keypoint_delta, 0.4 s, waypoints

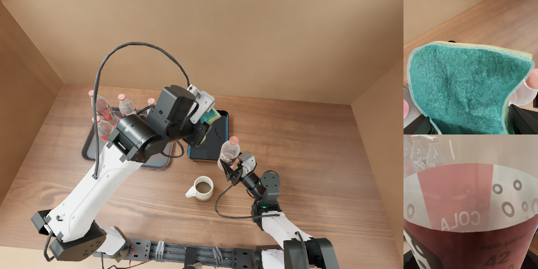R 115 716 294, -59 11 80, 81 1 59, 62. L 7 511 317, 47 68 55, 76 0 -65, 57. Camera 895, 2 88 48, 100 -2 0

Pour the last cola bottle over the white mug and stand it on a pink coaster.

R501501500510502508489500493 L500500500480500517520500483
